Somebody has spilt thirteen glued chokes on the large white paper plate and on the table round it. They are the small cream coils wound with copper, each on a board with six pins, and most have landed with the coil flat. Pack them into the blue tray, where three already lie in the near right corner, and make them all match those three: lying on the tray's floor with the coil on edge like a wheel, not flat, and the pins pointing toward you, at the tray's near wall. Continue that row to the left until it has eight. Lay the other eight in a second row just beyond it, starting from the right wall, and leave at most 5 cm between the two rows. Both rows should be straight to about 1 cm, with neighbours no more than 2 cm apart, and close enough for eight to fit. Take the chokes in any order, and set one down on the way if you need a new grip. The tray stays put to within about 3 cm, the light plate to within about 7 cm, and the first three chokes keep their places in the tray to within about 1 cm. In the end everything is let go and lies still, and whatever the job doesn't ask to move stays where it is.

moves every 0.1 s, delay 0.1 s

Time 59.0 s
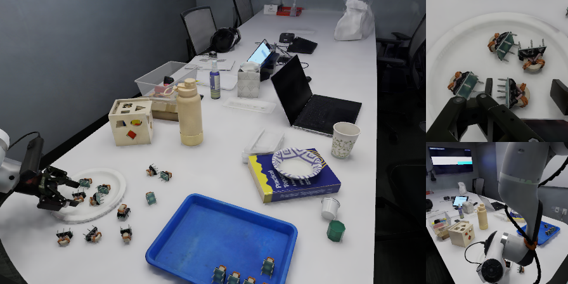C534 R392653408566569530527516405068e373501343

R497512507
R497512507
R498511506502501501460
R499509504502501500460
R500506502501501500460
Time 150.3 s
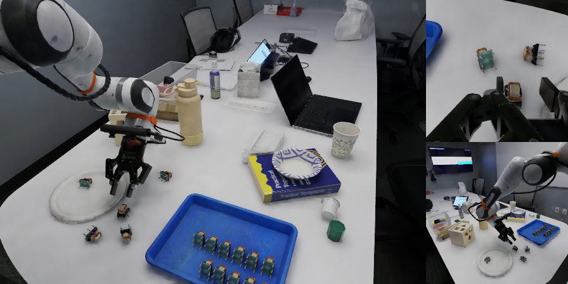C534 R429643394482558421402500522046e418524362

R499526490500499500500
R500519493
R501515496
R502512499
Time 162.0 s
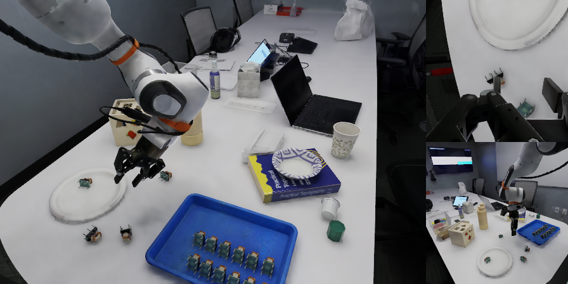C534 R430632399435574483561564546052e421495348

R429526565545479521500
R431531563545481519500
R439532554540484516500
R446531547535487514500e511543520
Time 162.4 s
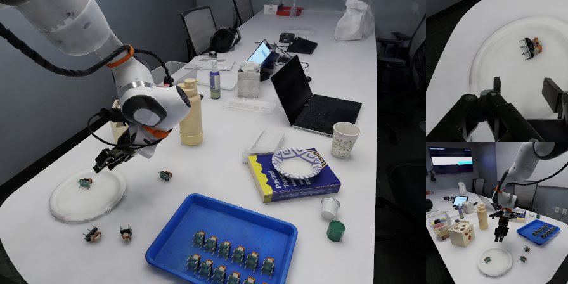C534 R405636420421561500531541586052e423502352

R456524531527491510500e509533514
R463517518521493508500
R478511508514496505500
R488507504508499503500
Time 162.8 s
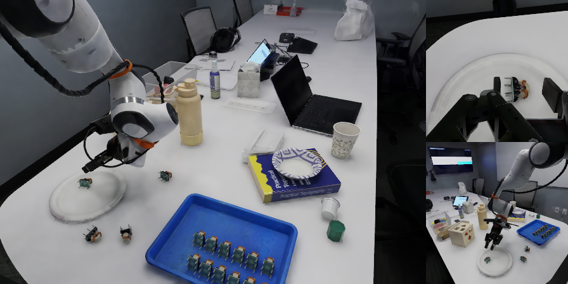C534 R394641427416554505521524595052e425509356

R495506502504500502500
R497506501503501502500
R497506500
R496507499
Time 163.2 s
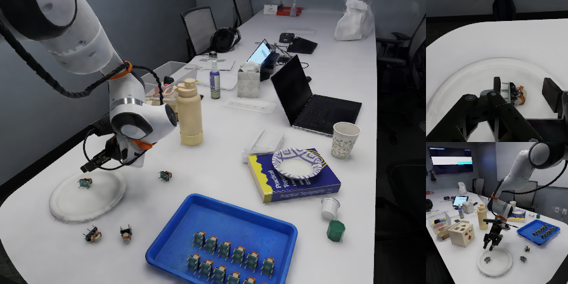C534 R393641428415553506519520596052e425510356

R496507498
R496505498
R498503498
hold
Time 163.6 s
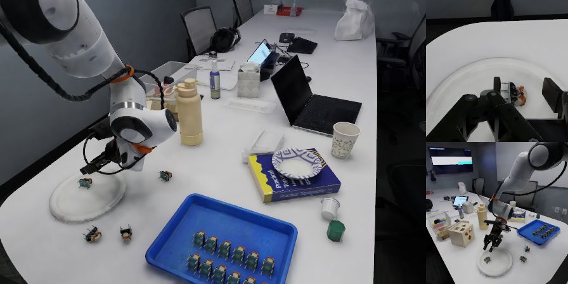C534 R392643428415551507520519596052e425511356

hold
R500498500
R500498500
R500498500
R500498500
R500498500
R500498500
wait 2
R498506502
R496513505501500499500
R493521505
R491529505
R489535503
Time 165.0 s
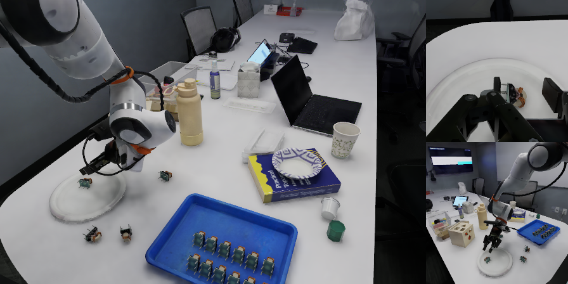C534 R391644428414551508520518596052e425513357

R489538502
R490533498
R491526494499500500500
R494518496
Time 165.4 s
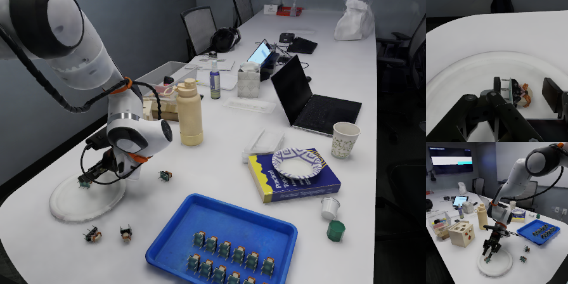C534 R387652427414551507519519596052e424518359

R497513499
R499509502
R499508503
R499508503
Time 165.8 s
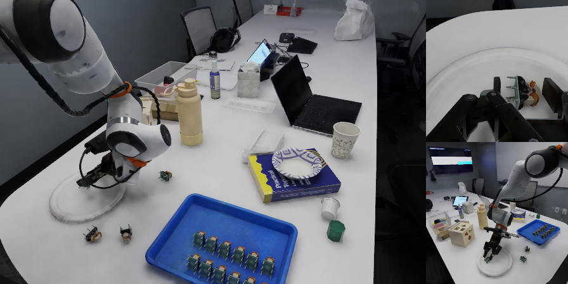C534 R387653426414551507519520596052e424519360

R499508502
R499508502
R500507501
R500505501501500499460
R500502501500500499460
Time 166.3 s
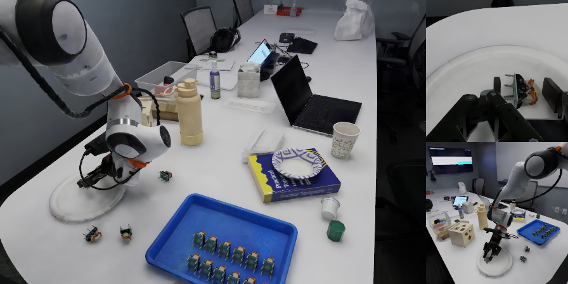C534 R387655426414551507520519596051e424520360

R500500501500500500460
R500499500500500500460
R500499499500500500460
R500499499500500500460
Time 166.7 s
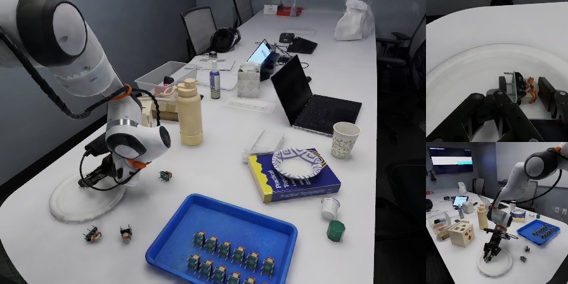C534 R387655427415552507520519596041e424520360

R499488494498500500490
R499476488497499501490
R499465485497499501490
R499455482496498501490
R499453482496498501490
